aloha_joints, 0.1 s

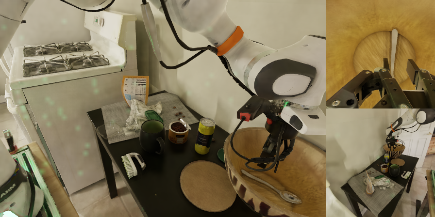R joints -21 40 -17 -88 13 126 44, 581 -400 117, -1 0 -100, 100 6 -1, 34. Camera 106 -430 512, 61 59 -53, 72 -70 4
[-0.364, 0.704, -0.294, -1.537, 0.223, 2.203, 0.775, 0.39]

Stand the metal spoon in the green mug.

[-0.365, 0.738, -0.292, -1.512, 0.238, 2.221, 0.791, 0.38]
